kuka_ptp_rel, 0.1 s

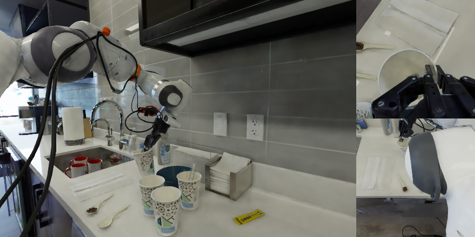R joints 10 34 -3 -77 29 92 64, 620 210 158, -34 43 -84, 86 50 -10, 8. Camera 127 -442 390, 73 67 -11, 67 -74 -2

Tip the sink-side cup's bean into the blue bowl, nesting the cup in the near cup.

PTP_REL {A1 1.37, A2 -0.39, A3 -0.90, A4 0.88, A5 -2.99, A6 0.48, A7 1.07}
GRIP(8.0)
